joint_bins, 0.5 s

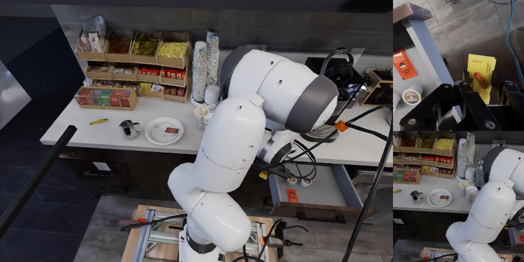R joints -41 15 1 -151 -2 166 -17, 321 -274 10, -1 -1 -100, 37 93 -1, 35. Camera -204 2 852, 67 8 -74, 12 -99 0

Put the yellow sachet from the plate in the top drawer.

104 150 130 154 127 123 87 0
